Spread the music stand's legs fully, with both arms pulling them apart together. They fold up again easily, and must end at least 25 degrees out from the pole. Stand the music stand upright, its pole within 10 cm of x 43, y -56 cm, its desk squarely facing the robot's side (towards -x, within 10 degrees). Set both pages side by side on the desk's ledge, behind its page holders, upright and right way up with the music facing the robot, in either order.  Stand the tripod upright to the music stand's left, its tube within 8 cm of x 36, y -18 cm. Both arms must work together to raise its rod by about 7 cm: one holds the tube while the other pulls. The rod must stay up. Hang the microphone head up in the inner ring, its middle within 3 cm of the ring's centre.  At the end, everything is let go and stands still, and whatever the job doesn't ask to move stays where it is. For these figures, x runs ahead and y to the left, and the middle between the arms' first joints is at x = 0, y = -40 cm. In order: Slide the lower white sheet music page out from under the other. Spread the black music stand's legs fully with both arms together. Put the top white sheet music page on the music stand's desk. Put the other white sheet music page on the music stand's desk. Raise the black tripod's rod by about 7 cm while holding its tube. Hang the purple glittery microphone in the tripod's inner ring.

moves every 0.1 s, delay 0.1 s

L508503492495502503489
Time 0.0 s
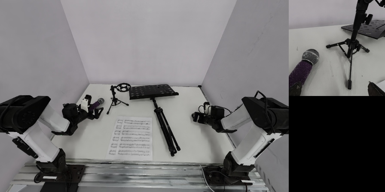C541 R603665384494562578402483506094 L422645388538529588592493462094

L516507483491503506489
L524509474486505510478
L529510468484506513484
L520515473484504512490
L518521473481503513484
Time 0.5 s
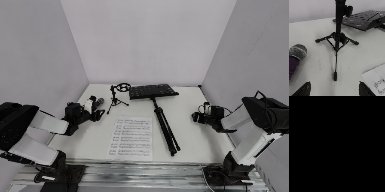C541 R603665384494562578402483506094 L432645379542542581589496455069

L518523473480503514485
L515515479484502512491
L519509478485504512484
L519509476484503513484
L516507480486502511490
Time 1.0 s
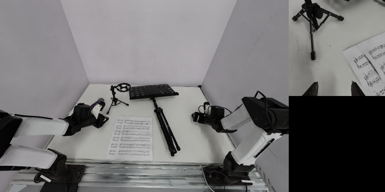C541 R603665384494562578402483506094 L440653369539564566586499450039

L519507477485502511484
L518508475484501511485
L516505480486500510490
L517505480486501509485
L511508482487499509485
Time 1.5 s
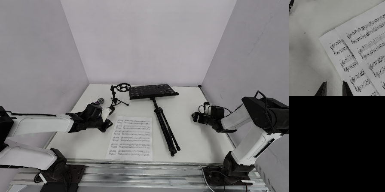C541 R603665384494562578402483506094 L451656359536579550581500442018

L510507483488499509492
L511504485490499507500
L507501491492499505500
L505500494494498504491
L505499496495498504491
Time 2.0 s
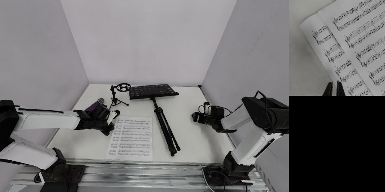C541 R603665384494562578402483506094 L454659353529587539580500441003

L507499495496499503500
L508498496496499503500
L508498496496499503500
L508498497496499503500
L506497499497499502500
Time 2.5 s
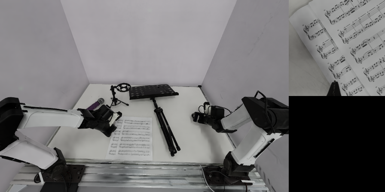C541 R603665384494562578402483506094 L457660350526590534580500439000

L503496501
L502495502
L503495503
L503495504
L504494504
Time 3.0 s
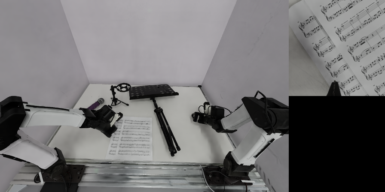C541 R603665384494562578402483506094 L456661349524591532580500440000

L504494504
L504494504
L504494504
L504494504
L503495504
L501498502
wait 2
